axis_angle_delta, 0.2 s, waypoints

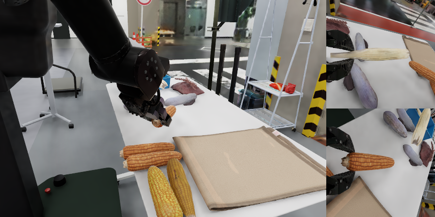R 360 -232 90, 35 60 -72, 76 -63 -15, 43. L 382 171 173, 61 -44 -66, -77 -14 -63, 18. Camera 189 -874 426, 26 88 -40, 96 -28 0

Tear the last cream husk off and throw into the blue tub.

right position: -2.8 -1.4 0.3; rotation: -0.06 -0.15 -0.99 12.3; gripper: 3.3
left position: -0.3 5.6 -1.2; rotation: -0.48 0.33 0.82 13.0; gripper: 1.5
